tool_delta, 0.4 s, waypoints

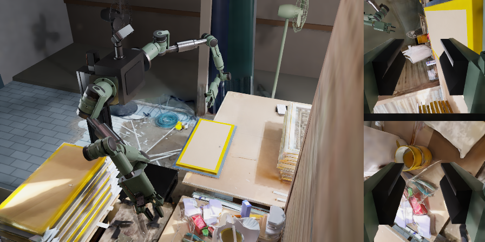R -98 968 790, 44 89 -16, -90 44 -4, 32. L 185 1160 1913, -29 13 -95, 24 97 6, 32. Camera 1272, 0 56 83, 100 0 0

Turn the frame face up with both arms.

R422489550502475541502 L500500500500500500502
